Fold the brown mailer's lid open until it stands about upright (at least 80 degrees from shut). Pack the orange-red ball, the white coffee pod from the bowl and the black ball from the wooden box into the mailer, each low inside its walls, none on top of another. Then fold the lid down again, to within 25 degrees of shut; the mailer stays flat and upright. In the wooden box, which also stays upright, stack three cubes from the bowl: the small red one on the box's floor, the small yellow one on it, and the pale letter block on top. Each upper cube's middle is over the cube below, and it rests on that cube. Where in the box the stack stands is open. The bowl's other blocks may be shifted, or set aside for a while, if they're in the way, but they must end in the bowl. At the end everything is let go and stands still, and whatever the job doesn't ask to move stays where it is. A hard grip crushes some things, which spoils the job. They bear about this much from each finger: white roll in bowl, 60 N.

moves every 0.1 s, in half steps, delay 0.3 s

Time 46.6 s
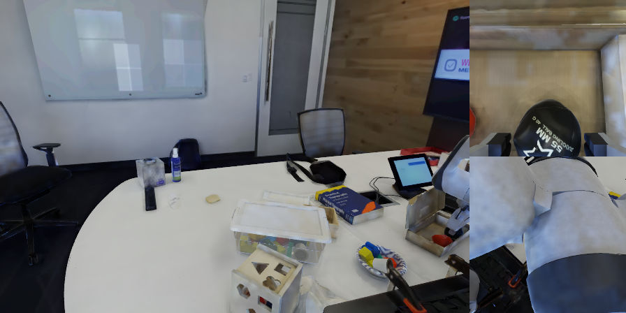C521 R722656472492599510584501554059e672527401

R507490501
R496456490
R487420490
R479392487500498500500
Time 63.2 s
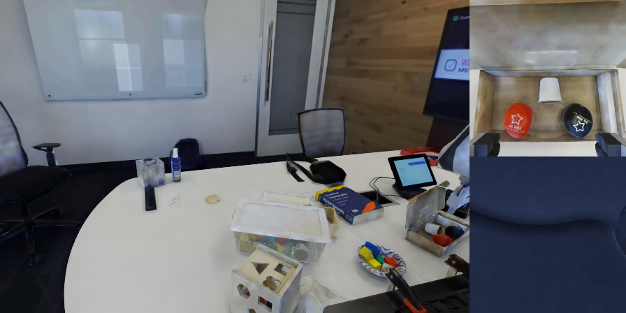C521 R711630467491599514585500552077e675498390

R433376605463502475500
R425396628462502473500
R424442638463504472500
R431486639463504472500
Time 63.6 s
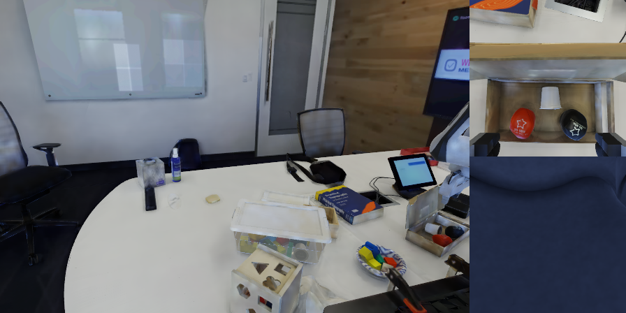C521 R706620475496600503584501554077e667496393

R459514605474504478500
R480554592481502482500
R492578582486502486500
R501594562491502489500
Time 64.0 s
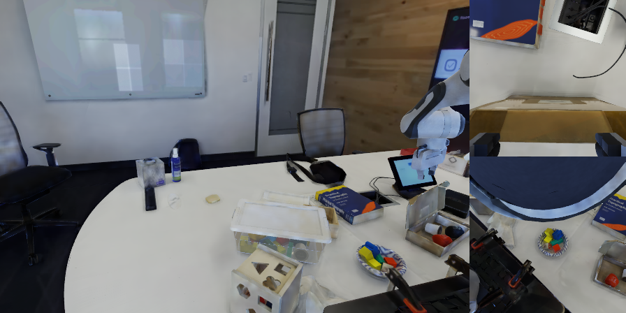C521 R692608493507599485584502554077e654501401

R502604547497502492500
R503598525500500492500
R507584507
R515544476
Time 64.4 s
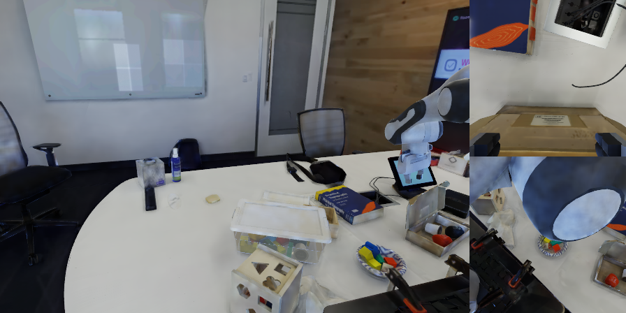C521 R690617501511597478585503553077e653519407

R525508452
R532482436
R535464422
R537458408
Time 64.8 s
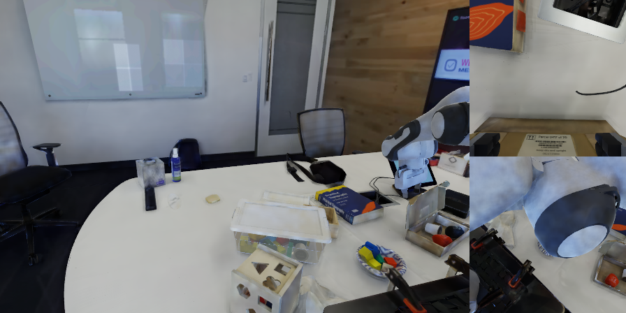C521 R692634501513596477585501553077e654532408

R541460398
R547482389
R551502385
R548528393
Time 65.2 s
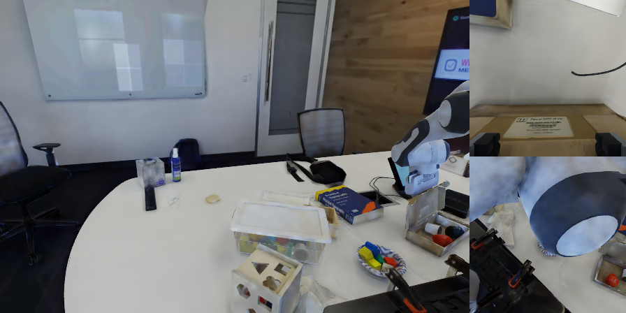C521 R700635492514597478585499552077e656524407

R546546405
R533552426
R525552443
R514548455
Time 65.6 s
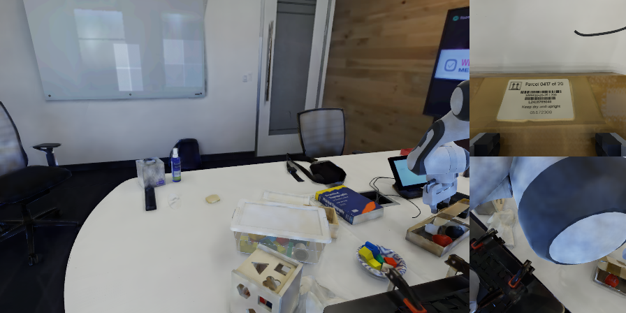C521 R708638480514596478586500552077e659517405

R505542458
R497496463501492499500
R493452470501488501500
R471436464500476503495
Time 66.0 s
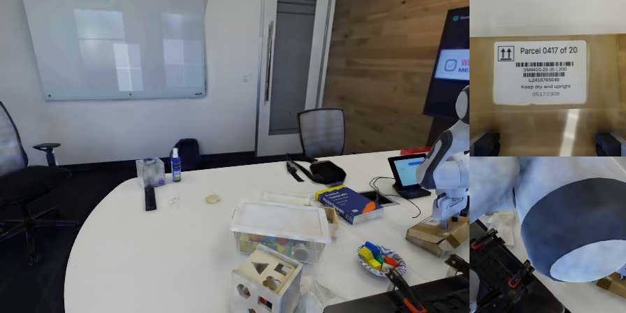C521 R713648469513596477586501552077e663519404

R450426459500468506495
R408438449503458508494
R372454436503452511494
R345468421503446511494
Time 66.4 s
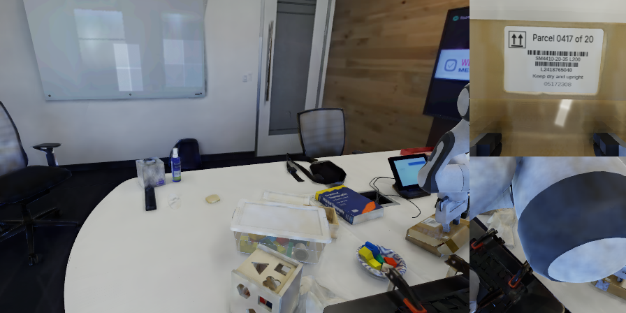C521 R713649466514597478583501555074e663518404

R335474408503444511496
R334474401503444511500
R336470398503444511500
R341468400503444511507
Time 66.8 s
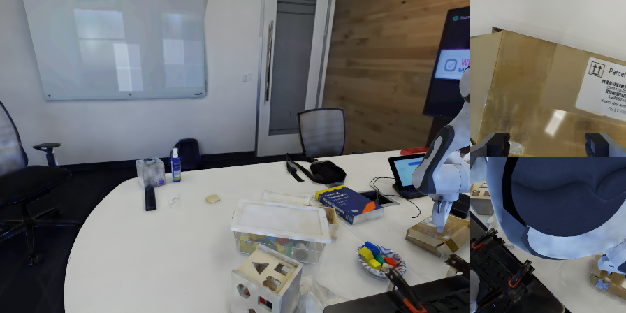C521 R695646460513598484566504575060e658506402

R345468401503444508500
R349470402503444508500
R351472404504444510500e432446481
R358472408504446510500e432454481
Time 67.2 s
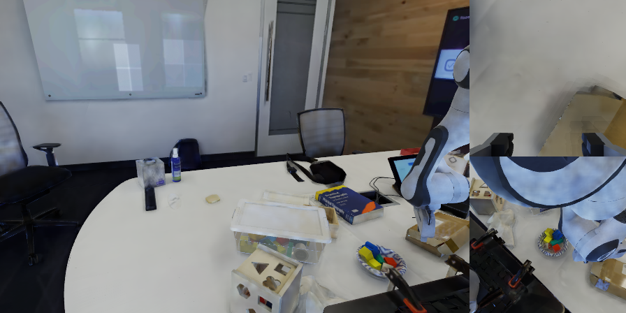C521 R670647449510599489542506591056e650499401

R368474412503450508500
R402490432503464506500
R430506451503474503500
R473500471503486500500
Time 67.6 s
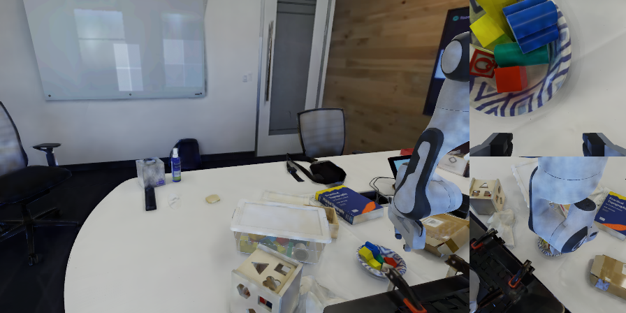C521 R648648439507599493517506598056e642495400

R505494480503492497500
R521490487
R524488490
R518488490
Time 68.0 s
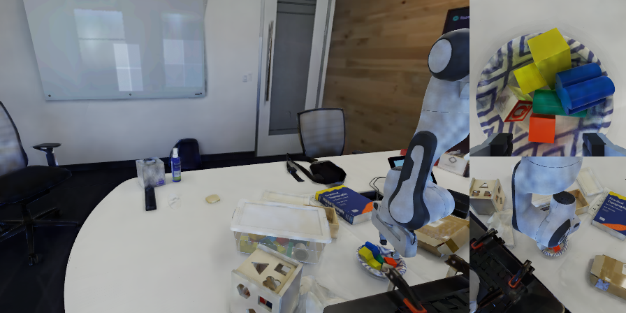C521 R632649431504600494501506600056e634495401

R514488489
R514488489
R510490490
R506490494
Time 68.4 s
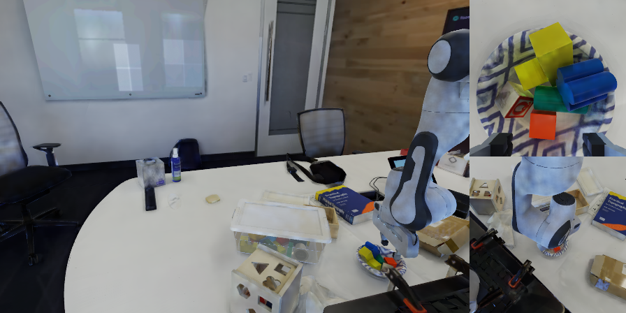C521 R633649431505600495500505600056e634495401

R500490497
R500490500
R500492500
hold
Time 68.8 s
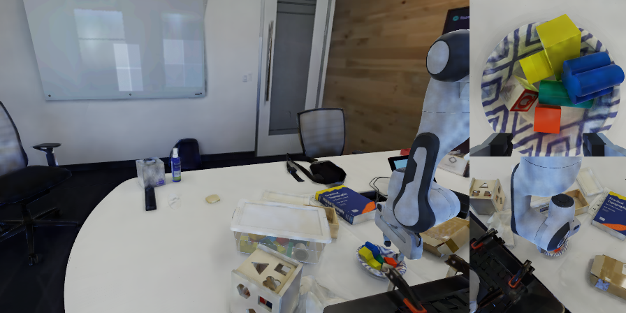C521 R635648429506600496499505600056e633495401

hold
hold
hold
hold
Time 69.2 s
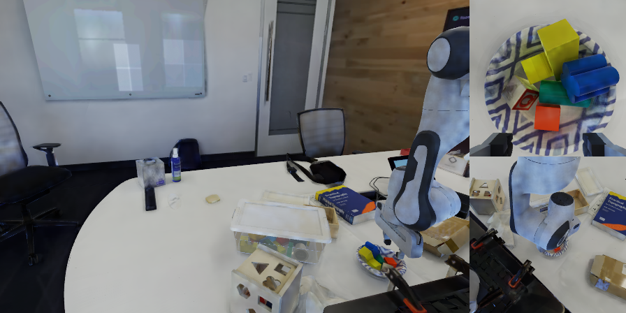C521 R635647429506600496498504600056e633493400

hold
hold
hold
hold
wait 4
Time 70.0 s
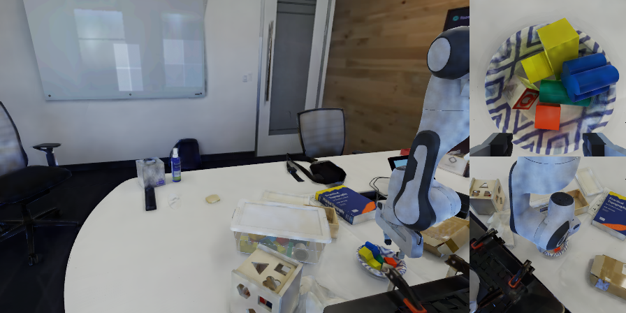C521 R635647429506600496499504600056e633493400

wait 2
R501522504500500500495
R503542508499502499495
R503554508500502500494
R504562510500500500494
R502560510503500500494
R500556511
R500546511
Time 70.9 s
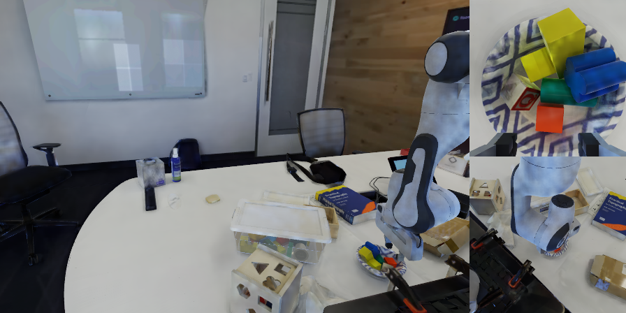C521 R636650429506600494500506600045e633496401

R502538513
R502526513
R502518513
R502512510
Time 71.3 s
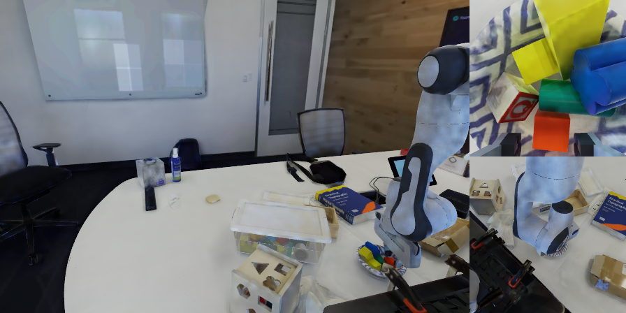C521 R636656428506600493500507600042e632502404

R500508508
R500508508
R500508508
R500508508504500499495
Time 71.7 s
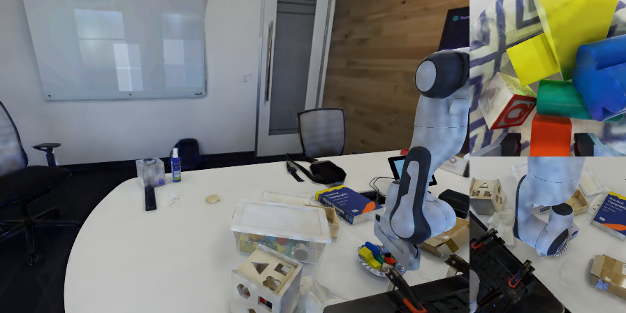C521 R636659428506600494500507600042e632504405

R500508508504500499495
R502508510504500499494
R501506507503500500494
R500506506503502500495
R500504503501502501494
R500504503500502500495
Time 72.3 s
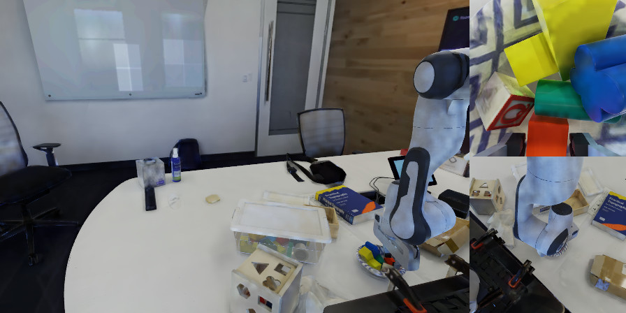C521 R636659429507600494499506600035e631505405

R500504503500502500495
R500504503500502500507
R500504503
R500504503
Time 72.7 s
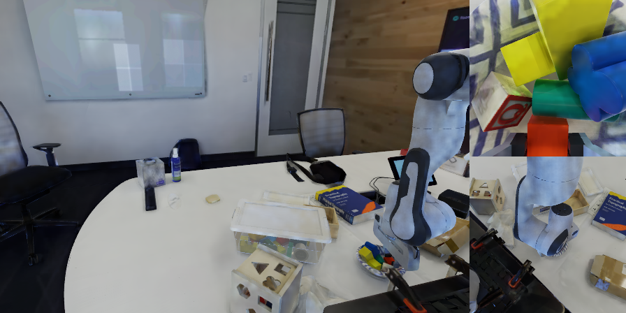C521 R636659429507600495499505600029e631505405

R500504503
R500504503
R500504503
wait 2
R504476499
R508450497
R516414498
R523380497500498500500
R514366508497476503500
R506364517494452503500
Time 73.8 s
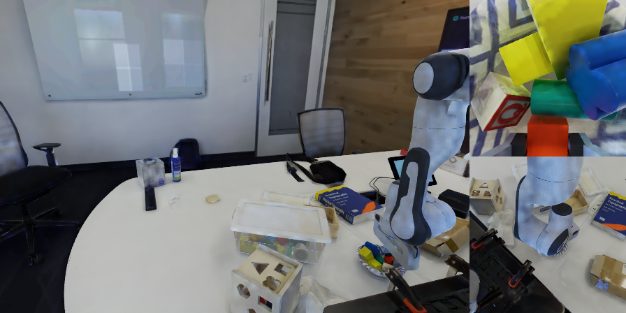C521 R636659429507600496499504600029e631505405

R476394553493434504500
R453424582494424506500
R432454610496416504500
R423474627496412504500
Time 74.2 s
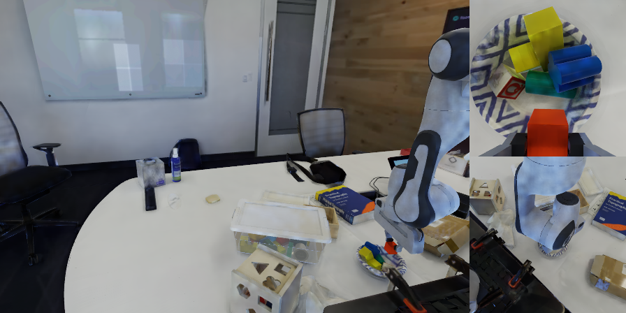C521 R638647434507600498492503600029e634494400

R421486635497410503500
R424496641497410503500
R424506641497410503500
R422512642496410504500
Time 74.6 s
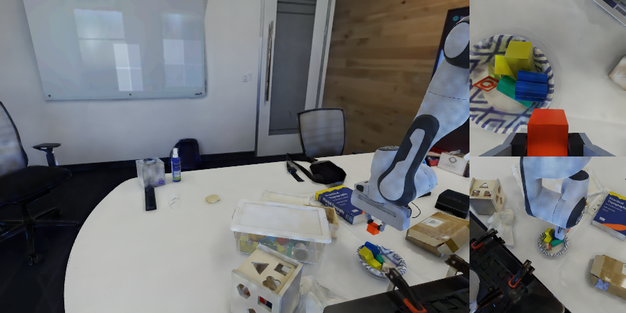C521 R626637451505600500450503586029e639490398

R414518639496410504500
R407522638497410503500
R409532630497416503500
R415544621499420501500
